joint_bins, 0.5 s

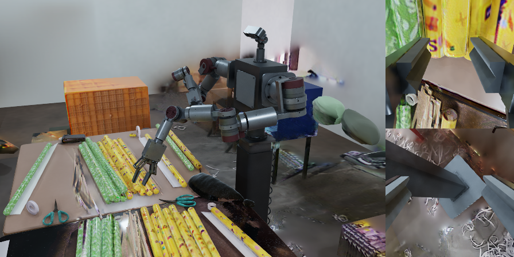R joints 94 -52 -53 -124 99 123 2, 159 -312 127, -6 61 -79, 70 -54 -46, 69. L joints 8 86 1 -37 -63 64 28, 668 225 66, 48 5 -87, -87 -8 -49, 39. Camera 936 1678 855, -32 -88 -34, -94 34 0

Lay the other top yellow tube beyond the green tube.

128 128 128 128 128 128 128 216 132 136 131 148 123 118 137 50
